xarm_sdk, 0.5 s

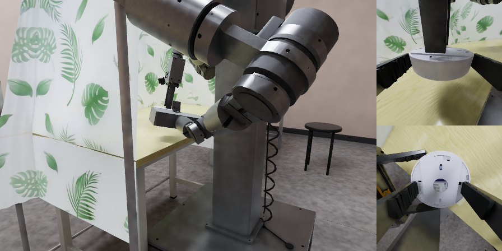R 194 91 133, 13 18 -98, 66 -75 -5, 68. L 179 112 104, 78 -63 0, -62 -76 -22, 93. Camera -369 835 278, 52 -82 -24, -84 -54 0
right.set_servo_cartesian([194.1, 90.9, 133.3, -177.2, -12.4, 41.0])
right.set_gripper_position(601)
left.set_servo_cartesian([179.3, 112.1, 104.2, -90.6, -77.2, -128.6])
left.set_gripper_position(826)

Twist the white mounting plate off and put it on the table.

right.set_servo_cartesian([195.5, 91.2, 128.2, -177.3, -12.3, 41.1])
right.set_gripper_position(598)
left.set_servo_cartesian([179.1, 112.1, 104.2, -90.6, -77.2, -128.6])
left.set_gripper_position(702)
